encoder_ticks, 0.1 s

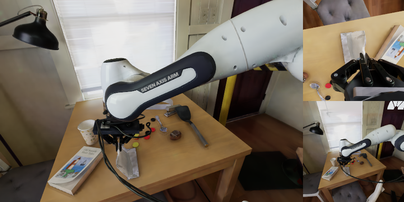R joints 12 56 -5 -61 9 123 62, 792 136 115, 9 8 -99, 82 55 12, 9. Camera 469 435 536, 42 -78 -47, -89 -45 -6
2181,2684,1991,1353,2146,3448,2750,9

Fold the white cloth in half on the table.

2190,2572,1972,1218,2116,3424,2731,0
